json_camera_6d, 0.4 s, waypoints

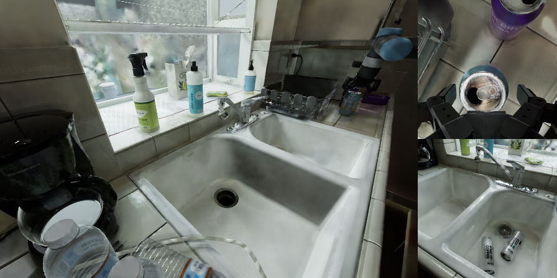R 768 -225 885, 2 78 63, 97 14 -20, 85. Camera 370, -1 -86 -51
{"arm": {"position": [0.768, -0.225, 0.885], "rotation": [0.244, -0.614, 0.751, 0.970, 0.140, -0.201], "gripper": 0.085}}

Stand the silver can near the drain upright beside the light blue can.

{"arm": {"position": [0.756, -0.259, 0.852], "rotation": [0.203, -0.610, 0.766, 0.979, 0.105, -0.175], "gripper": 0.085}}
